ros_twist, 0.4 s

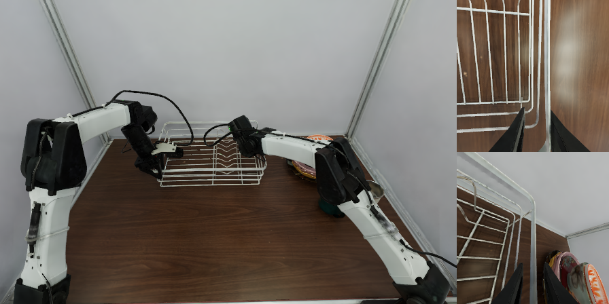R 566 -123 109, 81 -37 -46, 1 -77 64, 29. L 409 242 98, -8 -30 -95, -100 -1 8, 29. Camera -170 11 657, 77 0 -63, -1 -100 -1

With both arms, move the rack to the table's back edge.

right_twist: {linear: {x: -0.010, y: 0.013, z: 0.015}, angular: {x: -0.01, y: 0.00, z: 0.01}}
right_gripper: {position: 0.030}
left_twist: {linear: {x: 0.006, y: 0.004, z: 0.015}, angular: {x: -0.01, y: -0.01, z: 0.00}}
left_gripper: {position: 0.030}
